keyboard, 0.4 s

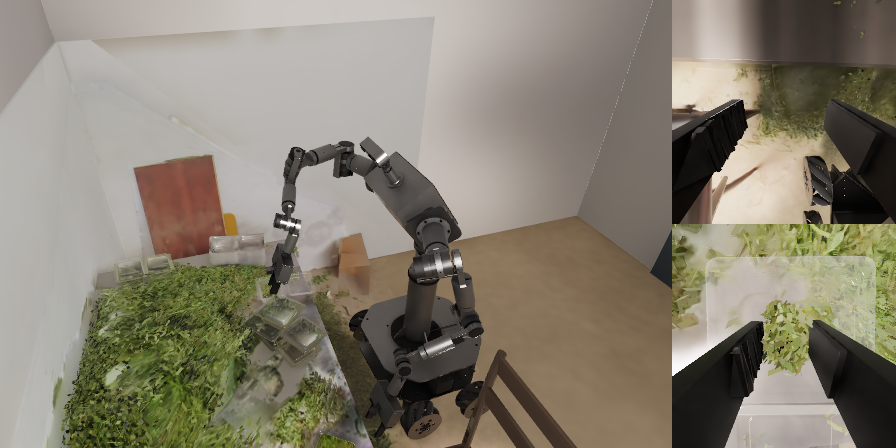R -247 1225 1355, -36 93 -8, -23 0 97, 38. L 145 1611 1011, -33 94 -12, -34 0 94, 72. Base. Camera 1273, 0 56 83, 100 0 0

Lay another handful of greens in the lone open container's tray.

R> d7 f27 s3 i1 x2
